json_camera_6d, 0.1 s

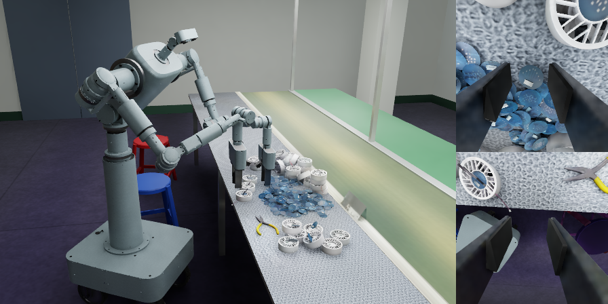R 38 131 1773, 0 94 34, 20 34 -92, 43. L 187 142 2060, 1 94 34, -21 -33 92, 43. Camera 866, 0 -94 -34
{"right": {"position": [0.038, 0.131, 1.773], "rotation": [0.980, -0.069, 0.186, 0.198, 0.335, -0.921], "gripper": 0.043}, "left": {"position": [0.187, 0.142, 2.060], "rotation": [-0.977, 0.077, -0.198, -0.212, -0.331, 0.920], "gripper": 0.043}}

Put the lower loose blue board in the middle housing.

{"right": {"position": [0.039, 0.131, 1.773], "rotation": [0.980, -0.068, 0.184, 0.197, 0.335, -0.922], "gripper": 0.043}, "left": {"position": [0.186, 0.145, 2.061], "rotation": [-0.977, 0.079, -0.198, -0.213, -0.337, 0.917], "gripper": 0.043}}
